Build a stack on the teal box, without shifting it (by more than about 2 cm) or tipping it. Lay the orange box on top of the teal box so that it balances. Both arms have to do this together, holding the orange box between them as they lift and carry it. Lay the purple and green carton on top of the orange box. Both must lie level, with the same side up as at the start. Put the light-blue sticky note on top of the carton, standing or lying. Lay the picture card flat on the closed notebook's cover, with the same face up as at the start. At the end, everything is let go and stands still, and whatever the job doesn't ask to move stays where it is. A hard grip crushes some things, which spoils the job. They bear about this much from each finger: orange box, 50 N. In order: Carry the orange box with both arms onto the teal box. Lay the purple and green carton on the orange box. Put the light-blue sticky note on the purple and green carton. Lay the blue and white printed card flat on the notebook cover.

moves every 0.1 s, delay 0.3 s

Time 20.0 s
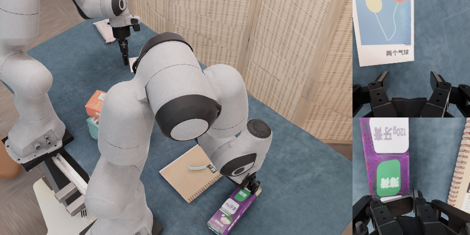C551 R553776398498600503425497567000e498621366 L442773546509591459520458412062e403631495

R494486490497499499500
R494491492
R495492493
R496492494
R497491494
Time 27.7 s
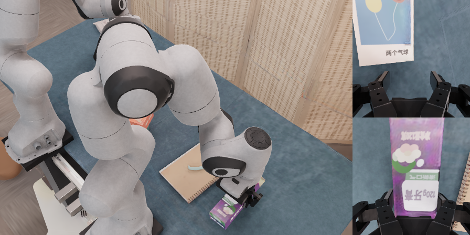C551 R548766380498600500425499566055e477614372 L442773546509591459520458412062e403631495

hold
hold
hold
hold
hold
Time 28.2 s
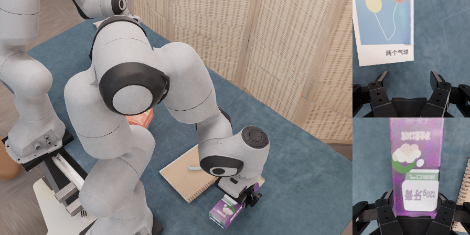C551 R548765379500600500424500565055e475614373 L442773546509591459520458412062e403631495

R500501502
R500501502
R500501502
R500501502
R495496506500496500490
R489491510500493500490
R475478521500484500490
R461466529499477500490
R449451536498470499490
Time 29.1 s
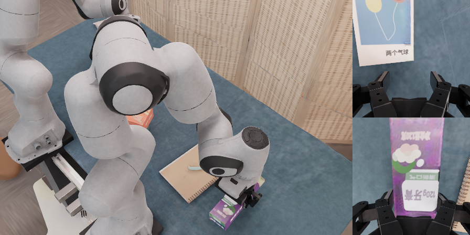C551 R548765379500600500424500564055e473614374 L442773546509591459520458412062e403631495

R442440538497467497490
R438434538497465495490
R437433538498464494490
R437437537499463494490
R437442538501463495490
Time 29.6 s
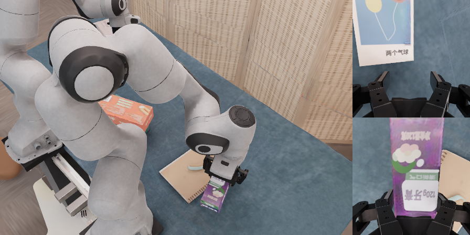C551 R533755393495600502407495537055e450616376 L442773546509591459520458412062e403631495

R436454541502463496490
R434465543502464498490
R431481546502464499490
R428491549501463500490e498518442
R427498551500463500490e511505455
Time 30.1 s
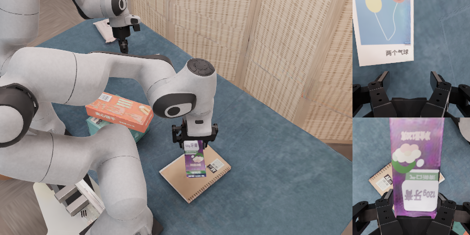C551 R510734410499600499401499489055e411633358 L442773546509591459520458412062e403631495

R426499553499463500490
R426498555499463500490
R425499558499463501490
R425501560499463502490
R424503562498463503490
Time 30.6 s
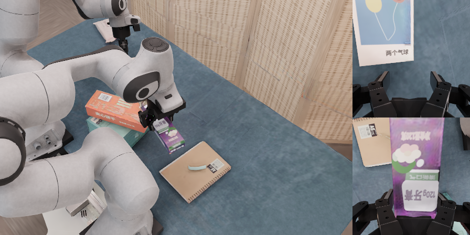C551 R486732427501600501414501448055e409640339 L442773546509591459520458412062e403631495

R430507557497467504490
R436510552497471505490
R453515539498479505490
R468519528498486505490
R484518517498492503490
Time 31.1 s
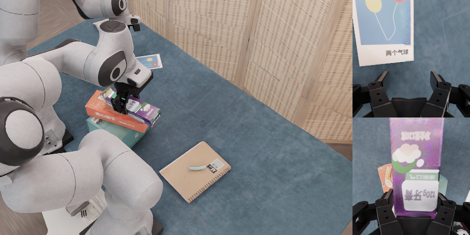C551 R458733448504600502451504413055e418632340 L442773546509591459520458412062e403631495

R493516510498496502490
R497510507
R498505506
R498501506
R498498506
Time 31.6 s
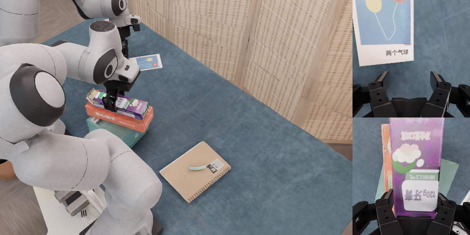C551 R448740455501600501466501406055e424625350 L442773546509591459520458412062e403631495

R498497505
R498497505
R498497505
R498497505
R499498504
R500499502
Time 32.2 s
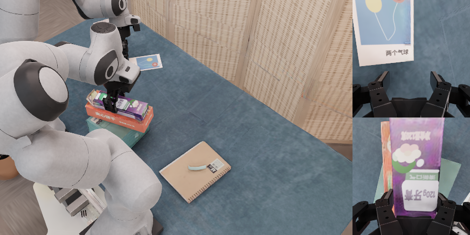C551 R448741456501600500466501406055e425624352 L442773546509591459520458412062e403631495

hold
R502500499
R502500498
hold
hold
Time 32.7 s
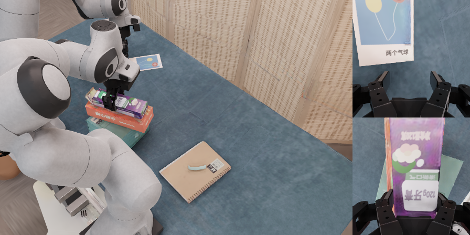C551 R447741457500600500467500406055e426623354 L442773546509591459520458412062e403631495

hold
hold
R500499499500501500530
R500499499500501500530
R500499499500501500530
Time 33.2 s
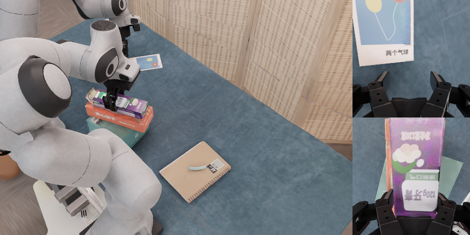C551 R447741457500600500467500406055e426623354 L442773546509591459520458412062e403631495

R500500499500501500524
R500500499500500500513
hold
hold
hold
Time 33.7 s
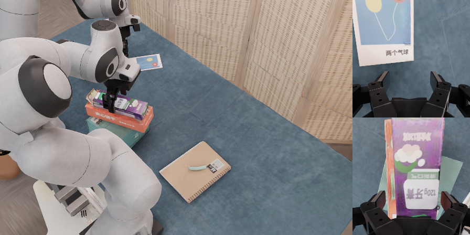C551 R448741457500600500466500406084e426623354 L442773546509591459520458412062e403631495

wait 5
R500492499
R501484499
R504468498
R507453498501499500500
R520451491502497501500
R532454483503494501500
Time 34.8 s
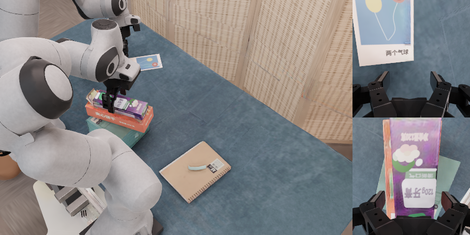C551 R447739456499600499466498406085e427623352 L442773546509591459520458412062e403631495

R549471472503490503500
R561486463503488504500
R569498456503486506494
R571504453502486506494
R571505453502486507492
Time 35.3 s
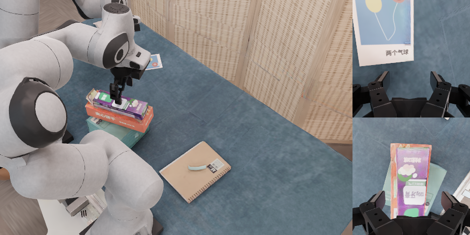C551 R457724452495600499471497404085e426625344 L442773546509591459520458412062e403631495

R570505455503486507500
R566512459503486507492
R562520462503486507494
R555537467502486507486
R552551472501486508491
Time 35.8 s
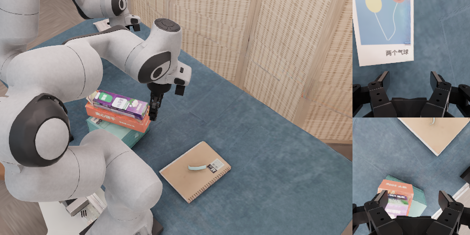C551 R484725435486599498487497401077e429624343 L442773546509591459520458412062e403631495

R549563475501486509483
R548569476501486510490
R546568479501487510483
R544564480501487509491
R537549488501490507490
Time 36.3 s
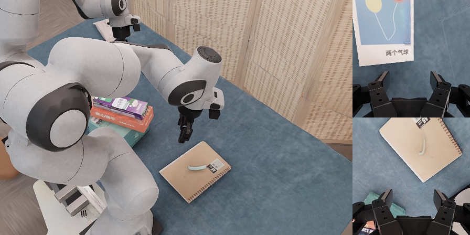C551 R504738421479598497503498400058e440618353 L442773546509591459520458412062e403631495

R531536494501492506500
R522520501502495503500
R516509505502496501500
R511502506502497500500
R509498505502497499500
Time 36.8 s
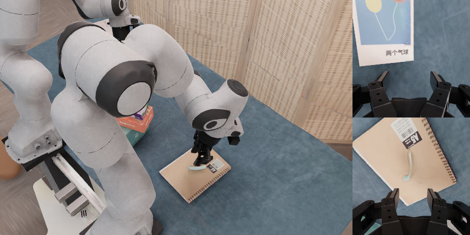C551 R516759413470595494515498401044e466613369 L442773546509591459520458412062e403631495

R508498504502498499500
R507498503502498499500
R506499503
R504500502
R502501501
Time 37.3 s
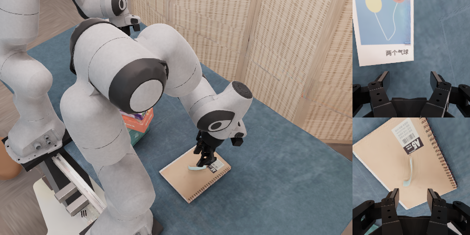C551 R518760414469595493517499401044e471614372 L442773546509591459520458411062e403631495

hold
hold
R499501501
hold
hold
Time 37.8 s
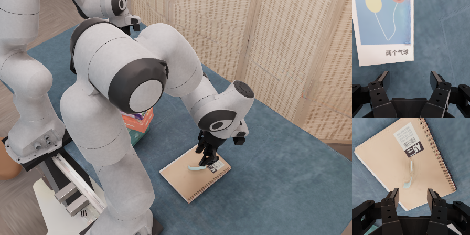C551 R519760414470595494518500402044e471614372 L442773546509591459520458411062e403631495

hold
R498508501500502500500
R497515501500504500500
R495528501500506500500
R492539501500508501500
R491540500500508501500
R491536500500506502500
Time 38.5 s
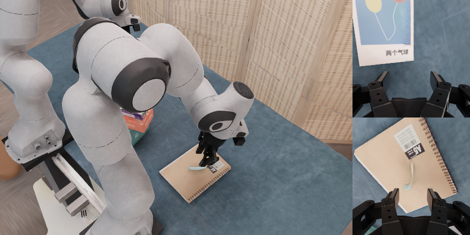C551 R520762414471595494518500402044e473614373 L442773546509591459520458411062e403631495

R493525500500505501500
R496514501500504501500
R498505503500503500460
R499499504501502500460
R500497504501502500460
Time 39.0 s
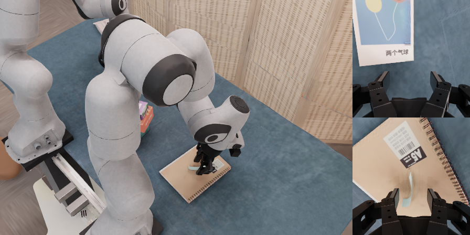C551 R518775414470595495513499401044e484617379 L442773546509591459520458411062e403631495

R500497504501502500471
R500497504501503500484
R500497503
R500497502
R500497501
